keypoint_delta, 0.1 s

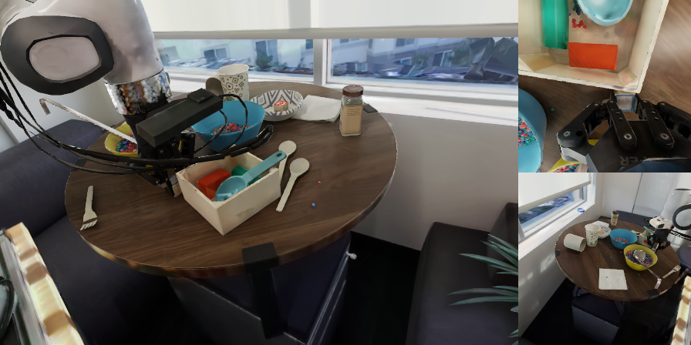R -201 336 434, 1 100 0, -62 0 -78, 29. Camera 354, -7 60 80, 99 11 0

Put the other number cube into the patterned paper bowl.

R499497499482500478519500524
